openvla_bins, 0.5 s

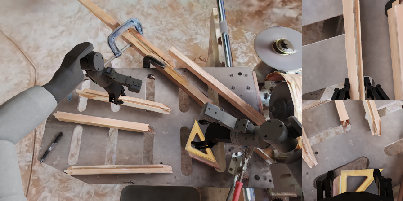R 158 108 734, -59 8 81, 40 -84 37, 72. L -119 -7 893, 30 45 84, -23 89 -40, 26. Camera 863, -4 -42 -91

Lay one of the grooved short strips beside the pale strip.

128 128 128 128 128 128 255 89 146 122 129 118 110 0
